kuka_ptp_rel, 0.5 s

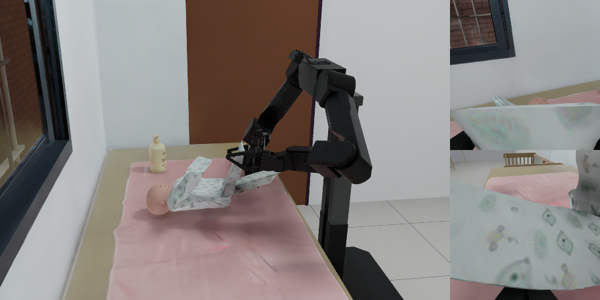R joints -30 15 79 -95 -33 6 15, 270 177 98, 14 94 -30, 99 -15 -2, 0. L joints 16 -64 -61 127 52 50 24, 390 266 258, 97 -19 14, -17 -98 -10, 69. Camera 583 1779 832, -11 -93 -34, -99 11 0

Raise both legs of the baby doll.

R: PTP_REL {A1 -0.67, A2 0.62, A3 -0.60, A4 -0.15, A5 -0.74, A6 0.33, A7 0.30}
L: PTP_REL {A1 -5.80, A2 1.83, A3 0.04, A4 -3.96, A5 -0.55, A6 -0.63, A7 10.89}
L: GRIP(30.0)
